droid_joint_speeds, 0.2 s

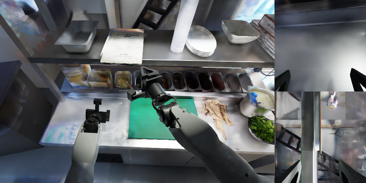R joints -16 -24 41 119 70 -25 24, 584 36 423, 91 41 0, 0 -1 100, 56. L joints -5 9 1 -97 0 41 1, 599 295 88, 78 7 -63, -2 -99 -14, 89. Torso joints -170. Camera 158 60 821, 63 0 -77, 0 -100 0

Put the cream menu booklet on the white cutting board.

done
